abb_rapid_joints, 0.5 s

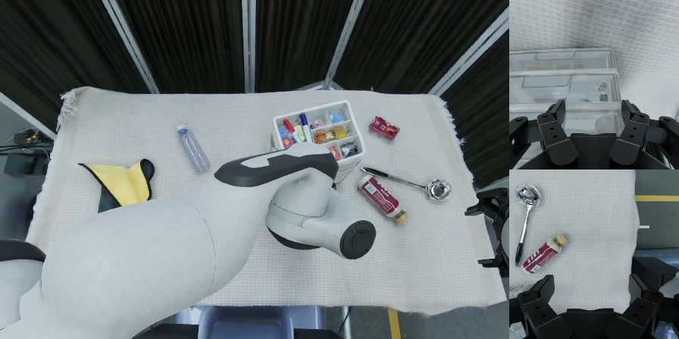R joints -11 -31 -17 -143 -11 112 23, 333 -448 319, -2 -2 -100, -100 -1 2, 85. L joints -10 23 -37 -121 72 135 21, 488 -138 138, 55 14 -82, -26 97 -1, 64. Camera 246 -18 852, 37 1 -93, 3 -100 1
T_ROB_R: MoveAbsJ [-10.6,-31.0,-17.1,-143.1,-11.0,112.3,23.2], vmax, fine, tool0;
T_ROB_R: g_MoveTo 84.9;
T_ROB_L: MoveAbsJ [-10.4,23.5,-36.6,-120.9,72.5,135.2,20.7], vmax, fine, tool0;
T_ROB_L: g_MoveTo 64.1;

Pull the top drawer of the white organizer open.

T_ROB_L: MoveAbsJ [-11.6,22.7,-37.1,-122.3,72.1,134.7,19.0], vmax, fine, tool0;
T_ROB_L: g_MoveTo 52.4;
